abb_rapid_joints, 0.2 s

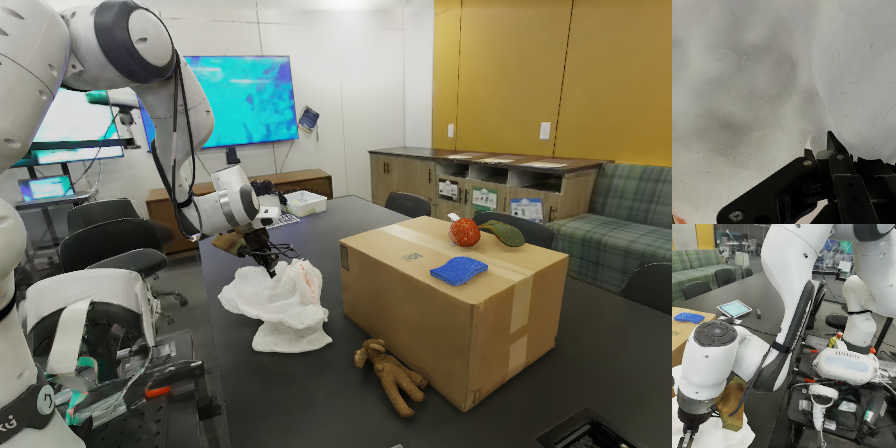R joints 49 38 -1 -116 -30 166 53, 419 491 176, 24 11 -96, -40 92 0, 0. Camera 279 -438 607, 35 89 -30, 92 -38 -7
MoveAbsJ [48.8,37.6,-0.5,-115.6,-30.2,166.2,53.4], vmax, fine, tool0;
g_MoveTo 0.0;

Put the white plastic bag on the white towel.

MoveAbsJ [53.1,44.4,-5.2,-111.6,-32.2,170.4,57.4], vmax, fine, tool0;
